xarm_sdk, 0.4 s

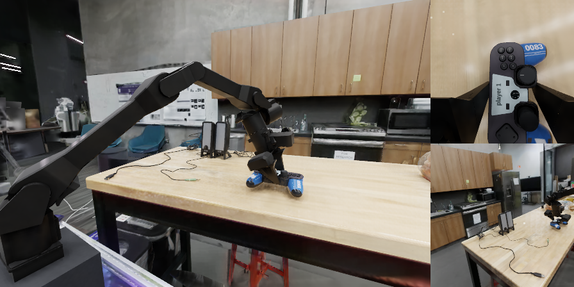R 494 -247 41, 12 -44 -89, -99 -5 -11, 57. Camera -75 -408 242, 82 55 -18, 56 -83 -1
arm.set_servo_cartesian([494.3, -247.0, 40.6, -172.8, -26.5, -90.1])
arm.set_gripper_position(561)

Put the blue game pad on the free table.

arm.set_servo_cartesian([494.9, -247.6, 35.2, -173.1, -26.6, -90.0])
arm.set_gripper_position(818)
